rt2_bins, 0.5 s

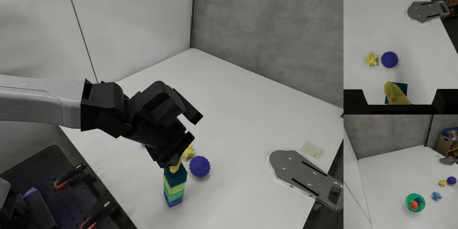R 372 -215 297, 60 -16 -78, -25 -97 1, 33. Camera 172 -414 721, 52 51 -69, 70 -71 0

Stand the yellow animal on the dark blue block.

0 129 127 118 127 127 129 255
